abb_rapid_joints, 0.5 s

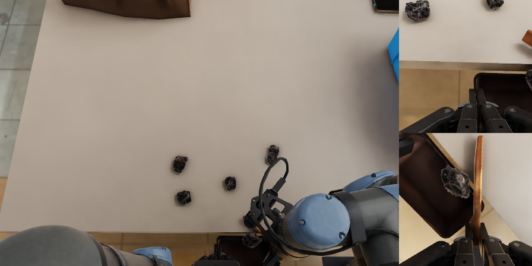R joints 11 -48 -162 -60 90 51, 98 -171 20, 0 0 -100, 76 -65 0, 9. L joints -174 -118 -142 0 134 -83, 94 -38 -21, 71 -5 -71, 0 -100 7, 3. Camera 1 -1 854, 40 1 -92, 0 -100 0
T_ROB_R: MoveAbsJ [11.0,-48.4,-161.6,-59.8,90.1,50.8], vmax, fine, tool0;
T_ROB_R: g_MoveTo 9.3;
T_ROB_L: MoveAbsJ [-173.7,-118.3,-142.4,0.2,134.2,-82.5], vmax, fine, tool0;
T_ROB_L: g_MoveTo 3.1;

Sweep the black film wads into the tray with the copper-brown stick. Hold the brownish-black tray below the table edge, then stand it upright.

T_ROB_R: MoveAbsJ [3.3,-56.1,-154.8,-59.0,90.1,36.3], vmax, fine, tool0;
T_ROB_R: g_MoveTo 0.0;
T_ROB_L: MoveAbsJ [-173.8,-118.1,-143.1,0.7,134.2,-82.6], vmax, fine, tool0;
T_ROB_L: g_MoveTo 0.2;
